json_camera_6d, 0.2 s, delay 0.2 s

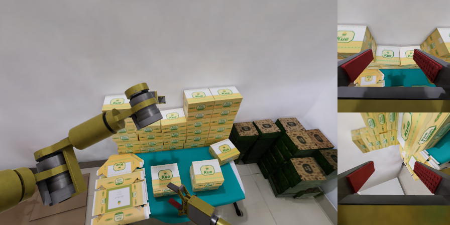R 1 346 695, -78 -21 59, 5 92 39, 82. L -92 -47 765, -3 3 100, 99 -11 3, 82. Base. Camera 953, 0 -71 -70
{"right": {"position": [0.001, 0.346, 0.695], "rotation": [0.629, -0.330, 0.704, 0.046, 0.919, 0.391], "gripper": 0.082}, "left": {"position": [-0.092, -0.047, 0.765], "rotation": [-0.107, -0.994, 0.023, 0.994, -0.106, 0.028], "gripper": 0.082}, "base": [0.000, 0.000, 0.000]}

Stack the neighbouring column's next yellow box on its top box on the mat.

{"right": {"position": [0.002, 0.348, 0.687], "rotation": [0.630, -0.328, 0.704, 0.044, 0.920, 0.389], "gripper": 0.083}, "left": {"position": [-0.090, -0.046, 0.756], "rotation": [-0.106, -0.994, 0.023, 0.994, -0.105, 0.026], "gripper": 0.083}, "base": [0.000, 0.000, -0.001]}
